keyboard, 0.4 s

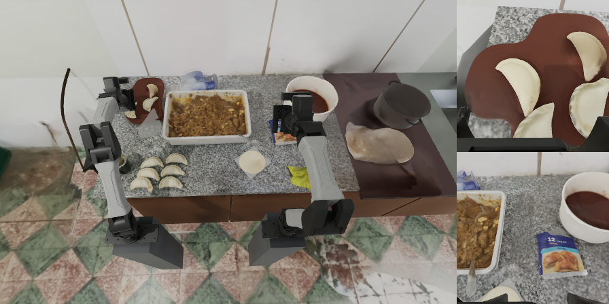R 230 758 547, -5 66 75, 100 2 6, 73. L -475 941 773, -8 76 65, 99 1 12, 46. Camera 992, 2 87 50, 100 -2 0

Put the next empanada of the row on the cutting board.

L> f1 s1 z18
